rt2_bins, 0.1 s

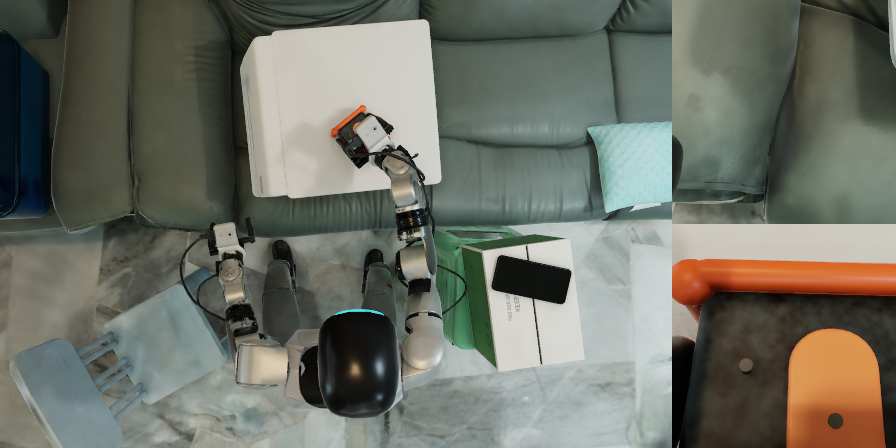R 437 -15 774, 57 56 -60, 67 -74 -5, 75. L 213 280 630, 71 18 -68, 19 -98 -7, 78. Camera 274 24 1900, -4 0 -100, 4 -100 0

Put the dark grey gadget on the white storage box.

0 128 128 126 128 128 128 144 128 128 128 128 128 128 0
